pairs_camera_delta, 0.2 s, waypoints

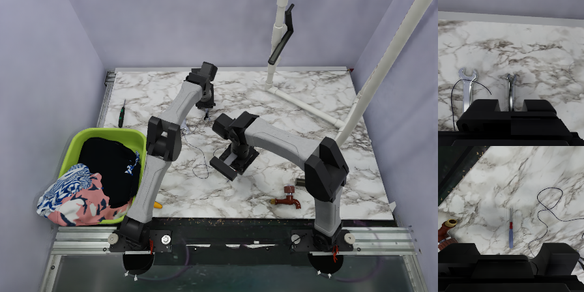R 95 33 969, 0 48 88, -78 -55 30, 46. L -52 -155 1152, 5 4 100, 100 -3 -5, 12. Camera 948, 0 -49 -87

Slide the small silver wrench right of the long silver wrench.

R: position x=-5 y=+1 z=-2 rotation rx=-1.0 ry=-0.7 rz=-1.3 grip=+1 | L: position x=-19 y=+25 z=-9 rotation rx=-6.1 ry=-3.2 rz=+1.2 grip=+8
